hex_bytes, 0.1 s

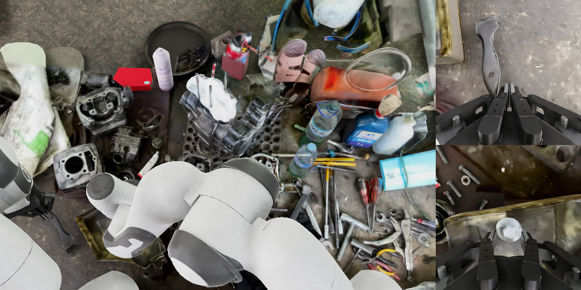R -263 1144 240, 0 100 -1, 40 -1 -92, 37. L -532 1152 246, 18 94 -30, -91 4 -42, 1. Camera 1182, 2 92 40, 100 -2 0

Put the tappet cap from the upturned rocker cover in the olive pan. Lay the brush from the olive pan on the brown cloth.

7FE801827800800800FFF806814800800800800FFF
